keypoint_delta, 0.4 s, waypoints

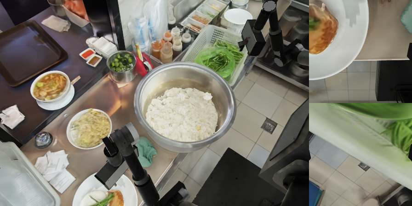R 452 877 835, -4 100 1, -6 -1 100, 82. L -121 878 235, 1 100 1, 63 -1 78, 82. Camera 1043, 0 85 53, 100 0 0

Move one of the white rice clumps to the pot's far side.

R499499500 L523458530474501493503500524
